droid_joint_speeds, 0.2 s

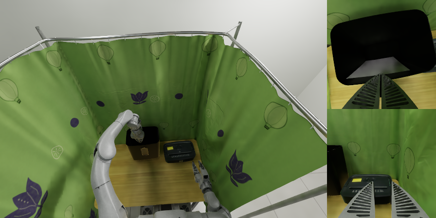R joints -133 -34 12 -153 34 -18 -23, 411 -258 304, 93 4 -36, 4 -100 1, 40. L joints -45 25 131 -57 -165 69 40, 606 195 362, 13 0 -99, -13 -99 -1, 0. Camera -51 27 1428, 69 -4 -72, -6 -100 -1

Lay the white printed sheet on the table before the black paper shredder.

[0.00, 0.00, 0.00, 0.00, 0.00, 0.00, 0.00, 0.66, 0.36, -0.26, -0.06, 0.81, 0.10, 0.38, -0.20, 1.00]
